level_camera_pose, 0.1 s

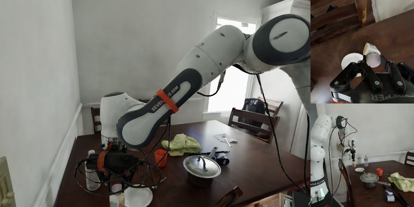R -127 423 474, 0 100 -1, -100 0 -2, 44. Camera 581, 1 22 98, 100 -3 0
R468606368500600499400500498044

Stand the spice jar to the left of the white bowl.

R465612369500600500400500498004
